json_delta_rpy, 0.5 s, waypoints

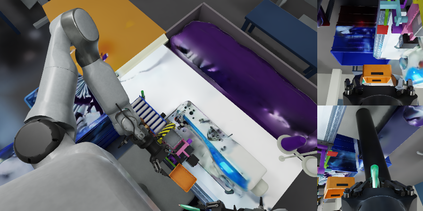R 165 -195 205, -50 62 -61, -83 -54 14, 15. L 216 -50 202, 6 -86 -51, 100 7 -1, 68. Camera 137 -34 1086, 24 25 -94, 73 -69 0

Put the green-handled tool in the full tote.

{"right": {"position": {"x": 59.8, "y": 93.7, "z": 54.1}, "rotation": {"roll": -17.3, "pitch": -20.2, "yaw": 7.9}, "grip": 0.00}, "left": {"position": {"x": -0.1, "y": 0.2, "z": 0.2}, "rotation": {"roll": 0.0, "pitch": 0.1, "yaw": 0.0}, "grip": 0.30}}
